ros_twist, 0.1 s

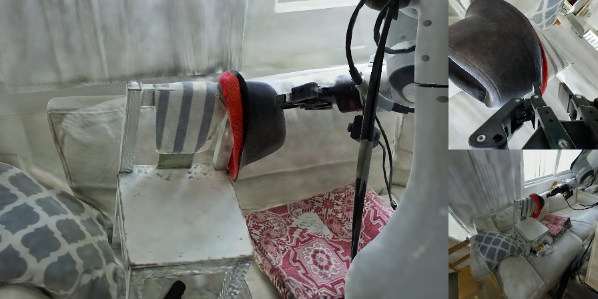R 606 -124 518, 61 71 -35, -38 65 66, 30. Camera -204 349 1153, 71 -30 -63, -39 -92 0

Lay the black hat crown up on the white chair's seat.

twist: {linear: {x: 0.044, y: 0.057, z: -0.026}, angular: {x: -0.07, y: -0.03, z: -0.05}}
gripper: {position: 0.030}
